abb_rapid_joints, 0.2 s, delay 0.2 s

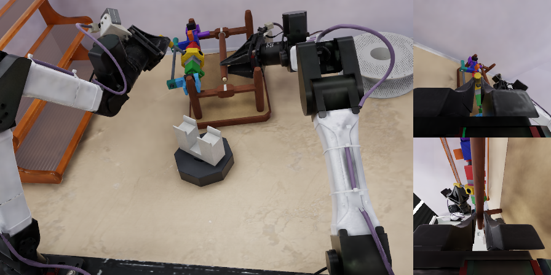R joints 9 150 116 10 -74 69, 525 -44 116, 9 99 -11, -6 -11 -99, 17. L joints -22 112 60 54 -14 -38, 529 110 194, 99 -14 2, -12 -76 64, 14. Camera -250 -196 701, 65 21 -73, 14 -98 -16
T_ROB_R: MoveAbsJ [9.0,150.4,115.6,10.4,-74.2,69.1], vmax, fine, tool0;
T_ROB_R: g_MoveTo 17.5;
T_ROB_L: MoveAbsJ [-22.3,111.6,60.0,54.4,-14.3,-38.4], vmax, fine, tool0;
T_ROB_L: g_MoveTo 14.0;

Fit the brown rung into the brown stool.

T_ROB_R: MoveAbsJ [9.1,150.9,114.1,13.7,-74.1,68.7], vmax, fine, tool0;
T_ROB_R: g_MoveTo 2.3;
T_ROB_L: g_MoveTo 0.0;
